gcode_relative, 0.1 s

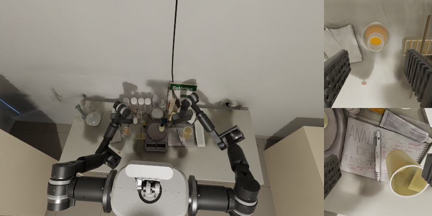R 521 -153 165, 1 1 -100, 38 -92 0, 80. L 486 258 148, 0 0 -100, 6 -100 0, 53. Camera -87 -42 1415, 50 2 -86, 7 -100 1

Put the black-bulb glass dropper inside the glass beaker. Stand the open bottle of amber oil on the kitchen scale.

T1 G91 G1 X2.1 Y31.5 Z1.8 A-0.3 B0.3 C2.4 S80.0
T2 G91 G1 X0.0 Y0.0 Z0.0 A0.0 B0.0 C0.0 S52.3
